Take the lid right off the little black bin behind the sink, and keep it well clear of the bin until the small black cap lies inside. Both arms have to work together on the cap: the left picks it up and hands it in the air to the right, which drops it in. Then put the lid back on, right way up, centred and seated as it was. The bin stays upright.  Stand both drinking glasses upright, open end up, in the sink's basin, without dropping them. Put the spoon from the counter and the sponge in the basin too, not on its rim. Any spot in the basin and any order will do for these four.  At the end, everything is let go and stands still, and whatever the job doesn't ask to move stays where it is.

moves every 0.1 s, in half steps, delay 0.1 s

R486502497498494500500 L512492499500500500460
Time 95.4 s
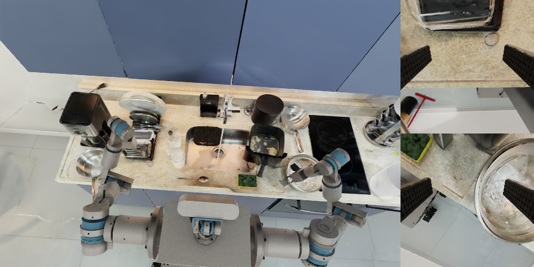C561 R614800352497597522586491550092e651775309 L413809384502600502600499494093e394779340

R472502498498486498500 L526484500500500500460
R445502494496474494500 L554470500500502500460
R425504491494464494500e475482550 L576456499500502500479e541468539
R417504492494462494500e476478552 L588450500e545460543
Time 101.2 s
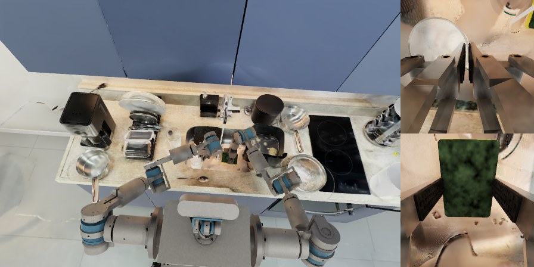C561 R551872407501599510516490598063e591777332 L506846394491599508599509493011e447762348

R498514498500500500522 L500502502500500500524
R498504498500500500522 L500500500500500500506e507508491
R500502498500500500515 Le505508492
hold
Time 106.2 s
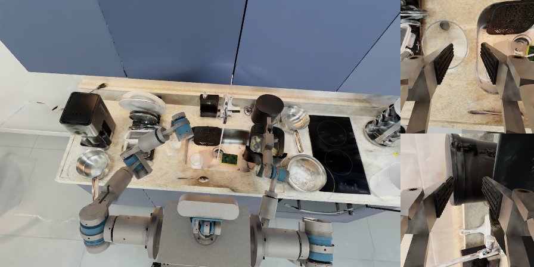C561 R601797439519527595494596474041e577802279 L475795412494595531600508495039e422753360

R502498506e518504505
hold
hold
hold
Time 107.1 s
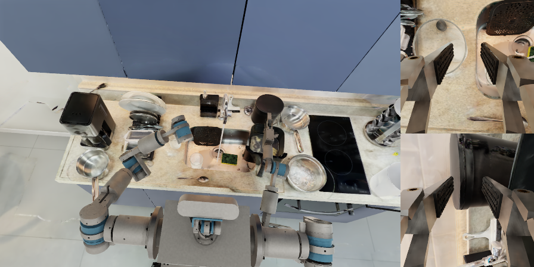C561 R602796445520525595495597475041e580801285 L475802414496594532600507494039e420757358

R503498518e529502518 L498520506
R505498510500500498477 L498510502500500500462e510514493
R502500502500500500477 L498502500500500500462e512512493
R500500500500500500486 L502502500500498500476
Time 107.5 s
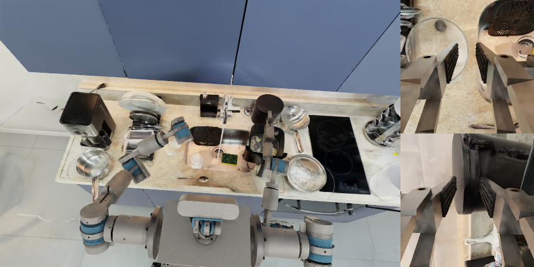C561 R602795447520525595495597476026e583801288 L474806415495594532600507494006e419760357

R500500500500500500493 L500500500500498500495
R500492500500500500493
R500486500500500500493
R500474500e515500513
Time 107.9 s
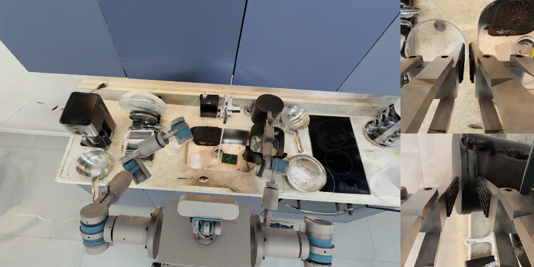C561 R602795447520525595495597475026e583801289 L474805415495594532600507495006e420760357

R500464502e517498519
R502466502
R500474500
R500486500
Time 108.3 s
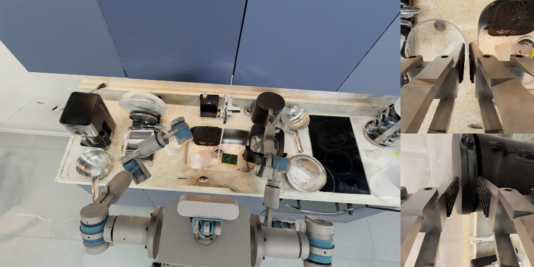C561 R602788447520526595495597475026e585801291 L474805415495594532600507495006e420760357

R500496500
hold
hold
R496488468496482502490 L500486500
R491476434492464505490 L500470500
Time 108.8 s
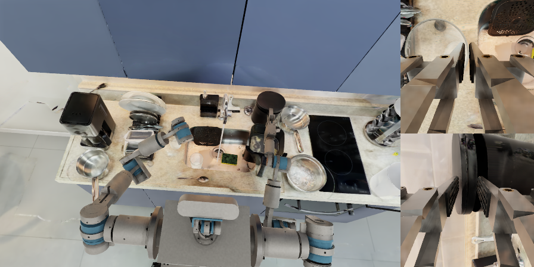C561 R601785445514526596496597474026e592801290 L474805414495595532600507495006e421759357

R495488404488456501490 L534468504
R490500384488450497490 L567474505
R487506377488448497490 L591484506
R487508375488448499490 L603492507
